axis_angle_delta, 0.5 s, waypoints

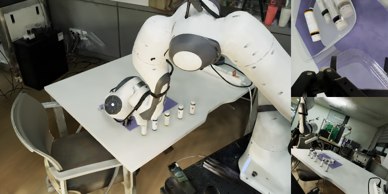R 559 200 53, 54 -51 -67, -48 46 -74, 69. Camera -307 679 836, 69 -44 -58, -54 -84 0

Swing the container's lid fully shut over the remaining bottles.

position: 2.4 -0.1 -0.6; rotation: -0.36 -0.39 0.85 7.4; gripper: 7.0
